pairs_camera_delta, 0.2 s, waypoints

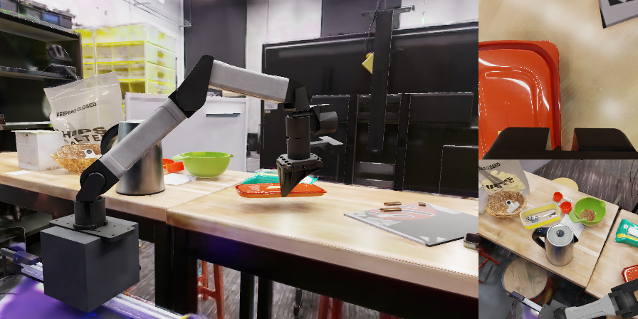R 114 84 840, 8 95 30, 18 28 -94, 1. Camera 252, 2 -99 -14

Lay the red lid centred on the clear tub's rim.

position x=+0 y=-6 z=-2 rotation rx=-0.4 ry=+0.0 rz=-0.3 grip=-1
